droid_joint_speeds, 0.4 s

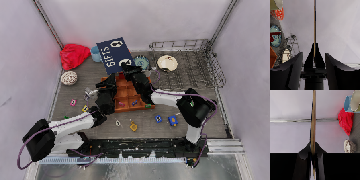R joints 48 104 62 43 28 92, 399 71 270, 94 34 0, -1 4 -100, 3. L joints -51 67 29 39 -59 -89, 313 128 271, 99 15 -1, 1 -2 100, 43. Camera -167 -5 978, 50 1 -87, -1 -100 -2

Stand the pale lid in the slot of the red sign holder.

[0.00, 0.00, 0.00, 0.00, 0.00, 0.00, 1.00, 0.31, 0.25, 0.15, 0.11, 0.32, 0.02, 0.72]
